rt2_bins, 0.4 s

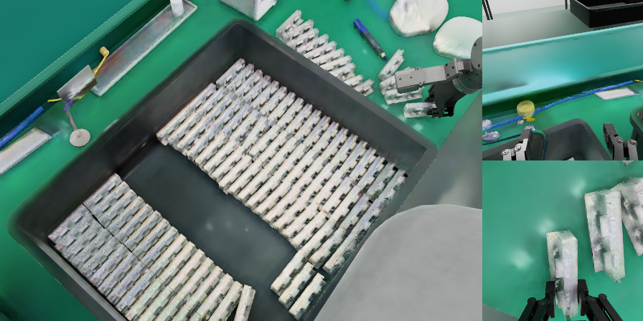R 154 -659 26, 19 -11 -98, 65 -73 21, 22. L 470 327 352, 93 -27 -24, -27 -96 1, 72. Camera 139 58 907, 27 -35 -90, -79 -62 0

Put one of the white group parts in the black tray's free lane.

0 125 130 141 128 128 128 255 128 128 128 128 128 128 0
